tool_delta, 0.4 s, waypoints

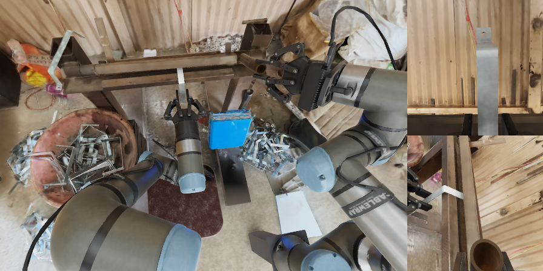R 164 406 327, -73 44 53, -1 -77 64, 32. L -37 599 367, -14 2 99, -99 -1 -14, 29. Camera 1286, 6 94 34, 100 -6 0

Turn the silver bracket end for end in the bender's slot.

R501493500499501499499 L499500494500509500501
